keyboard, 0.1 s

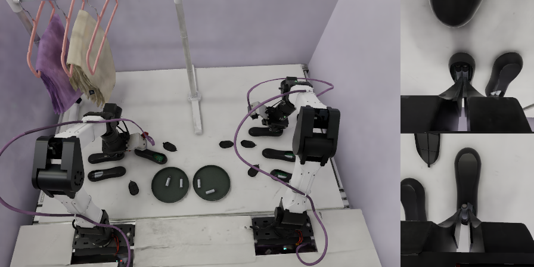R 286 928 561, -33 94 1, -1 -2 100, 9. L -355 939 455, 1 100 4, 17 4 -99, 3. Camera 967, -1 86 50, 100 1 0

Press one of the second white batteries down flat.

R> z12 L> d1
